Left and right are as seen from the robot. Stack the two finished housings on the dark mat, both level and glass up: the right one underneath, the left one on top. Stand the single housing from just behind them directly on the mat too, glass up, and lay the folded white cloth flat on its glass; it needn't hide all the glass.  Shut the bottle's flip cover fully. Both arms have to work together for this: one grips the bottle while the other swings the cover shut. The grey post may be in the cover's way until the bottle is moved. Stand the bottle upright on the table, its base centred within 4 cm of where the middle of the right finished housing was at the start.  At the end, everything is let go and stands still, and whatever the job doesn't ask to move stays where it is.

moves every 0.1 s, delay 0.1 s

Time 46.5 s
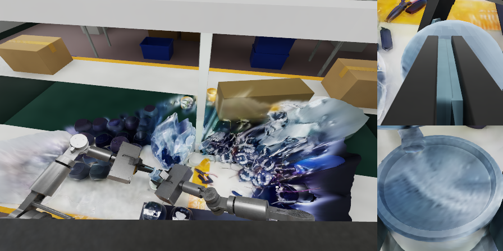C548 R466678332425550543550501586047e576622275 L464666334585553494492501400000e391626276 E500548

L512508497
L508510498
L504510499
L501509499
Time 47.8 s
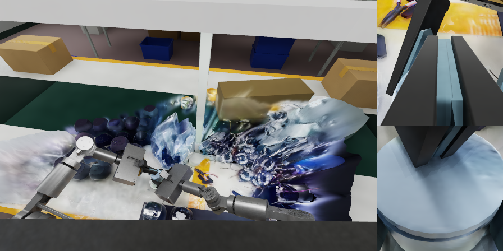C548 R466678333425549544551500586047e575622275 L467668333585552494492501400000e394627276 E500548

R500506500 L499498501
R501504500
R500502499
hold
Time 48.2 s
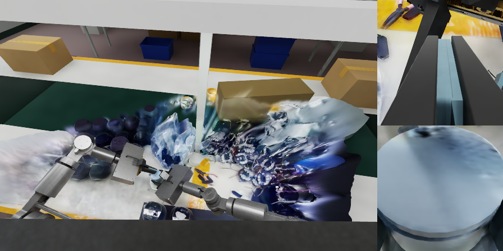C548 R466680333425549544551501586047e573624272 L467667333585552494492501400000e393627276 E500548

hold
R501502500
hold
hold
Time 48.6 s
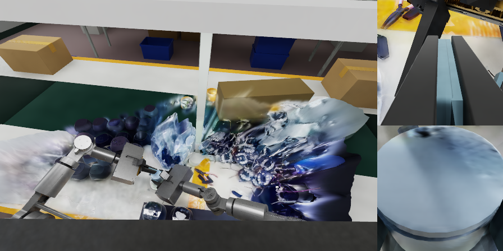C548 R466680333425549544551501586047e573624271 L467667333585552494492501400000e393627276 E500548

hold
hold
R500500500500500500523 L488493502
R500500500500500500523 L476486504
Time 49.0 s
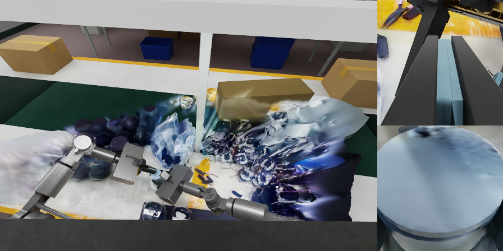C548 R466680333425550544551501586052e574624272 L466666333585552493492501400000e392627276 E500548

R507495496500500500512 L466479508
R514491492 L461476509
R520492490 L466480508
R519488490 L473484506
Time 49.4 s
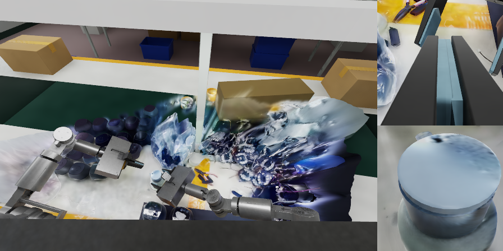C548 R469677330425549544551502586069e582622278 L452657336585552493492501400000e384623278 E500548

R520481489 L486491503
R522475488 L496498502
R524472487
R525469486
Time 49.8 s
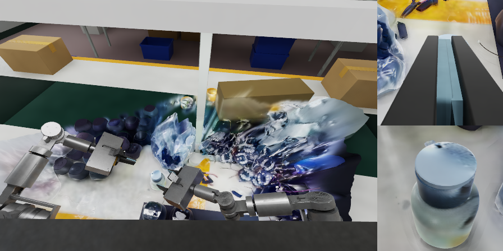C548 R478667325425549544551501586069e594619287 L446654337585553494492501400000e380621279 E500548

R520475489
R515483492
R508492496
R503499499
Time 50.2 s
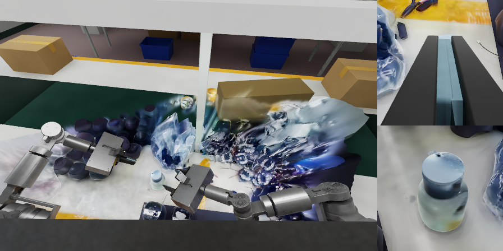C548 R485657321425549544551501586069e603615291 L446654337585553494492501400000e380621279 E500548

R501502499
R500502499
hold
hold
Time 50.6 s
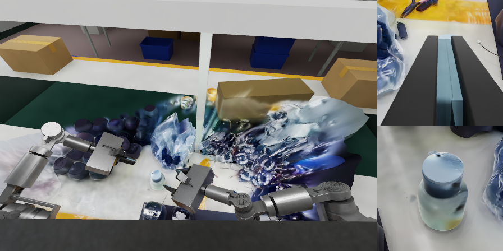C548 R485657321425549543551501586069e603615291 L446654337585553494492501400000e380621279 E500548

hold
hold
hold
hold
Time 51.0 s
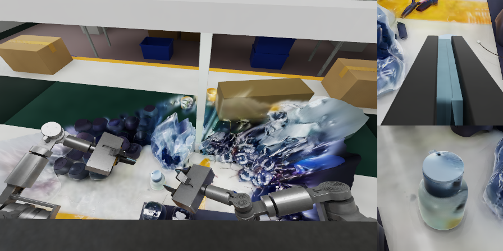C548 R485658321425549543550501586069e603615291 L446654337585553494492501400000e380621279 E500548

hold
hold
hold
hold
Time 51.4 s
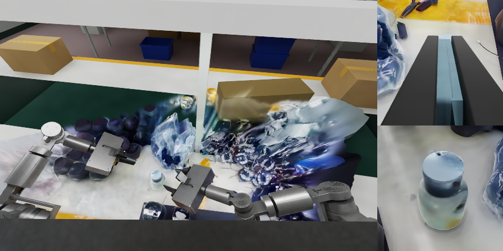C548 R485658321425549543550501586069e603615291 L446654337585553494492501400000e380621279 E500548

done
